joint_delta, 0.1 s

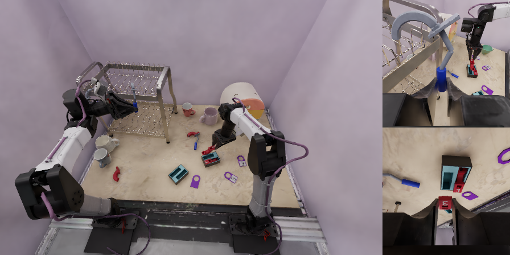R joints 15 116 100 -75 -6 78, 348 -156 108, -6 9 -99, -89 -46 1, 22. L joints 14 83 68 17 78 -8, 378 228 353, 45 -89 0, -89 -44 9, 15. Camera -91 -47 801, 63 4 -78, 4 -100 -1

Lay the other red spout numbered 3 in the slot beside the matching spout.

R490479461516517526489 L493524514524459482485
